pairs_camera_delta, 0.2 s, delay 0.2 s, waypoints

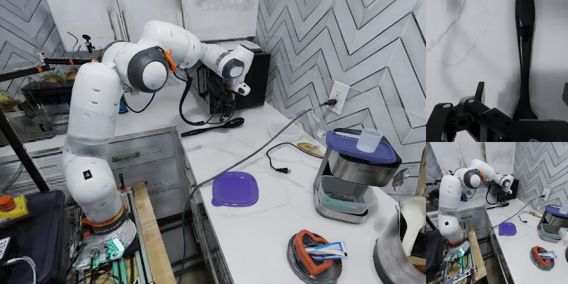R 24 -130 1055, -33 74 58, -32 -67 67, 88. Camera 602, -2 -82 -57

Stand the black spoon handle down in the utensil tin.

position x=+14 y=-7 z=+32 rotation rx=-1.5 ry=-0.5 rz=-0.5
